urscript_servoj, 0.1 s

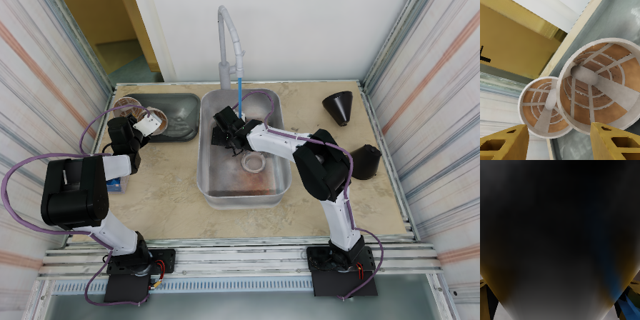R joints 44 124 91 -23 12 43, 416 39 67, 54 23 -81, 1 -96 -26, 81. L joints 7 96 39 36 0 56, 454 358 130, 92 12 -37, -25 -56 -79, 39. Camera -119 0 849, 49 0 -87, -1 -100 -1
servoj([0.7622, 2.1555, 1.5798, -0.4019, 0.2031, 0.7523]) # right
rq_move(33) # right
servoj([0.1140, 1.6754, 0.6819, 0.6232, -0.0040, 0.9817]) # left
rq_move(147) # left

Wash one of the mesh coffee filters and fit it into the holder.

servoj([0.7638, 2.1575, 1.5819, -0.4142, 0.2040, 0.7536]) # right
rq_move(0) # right
rq_move(144) # left
